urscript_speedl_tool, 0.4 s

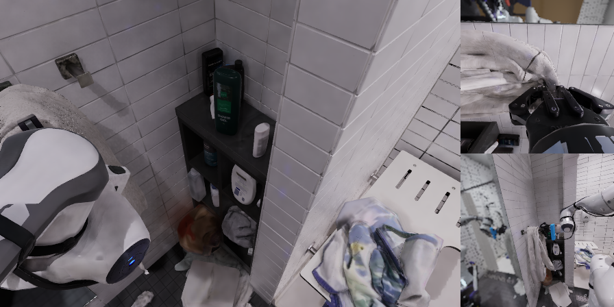R -360 377 383, -69 2 72, -3 -100 1, 22. Camera 824, 0 76 64, 100 0 0

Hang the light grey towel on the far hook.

speedl(in_tool([-0.117, -0.001, -0.042, 0.01, -0.01, 0.00]), a=5)
rq_move(255)
